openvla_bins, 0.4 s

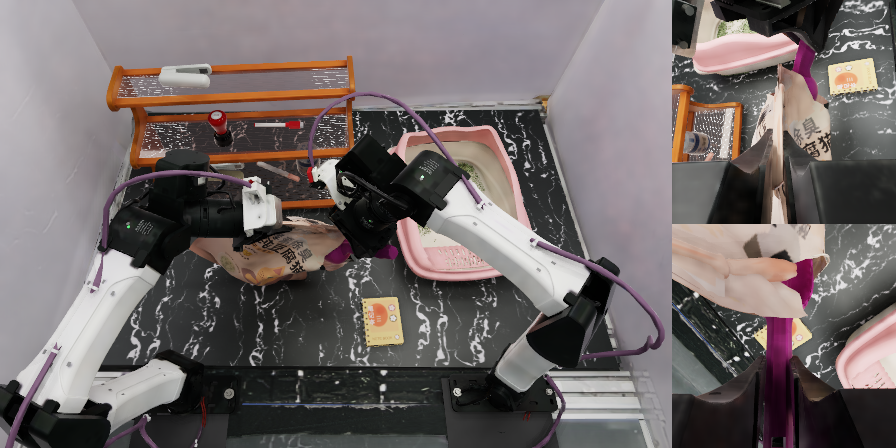R 43 37 790, -39 30 87, 56 -67 49, 20. L -82 2 746, 90 3 43, 7 98 -21, 6. Camera 934, -1 -51 -86

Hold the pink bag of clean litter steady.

123 131 131 127 130 135 0 128 128 128 128 128 128 0
